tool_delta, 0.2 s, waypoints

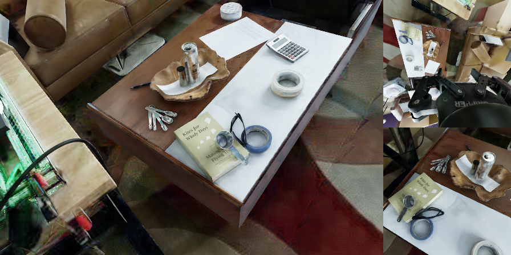R -234 -56 689, -11 95 30, -84 -25 49, 88. Camera 721, -9 78 61, 99 11 0

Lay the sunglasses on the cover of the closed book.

R470441530511504497500
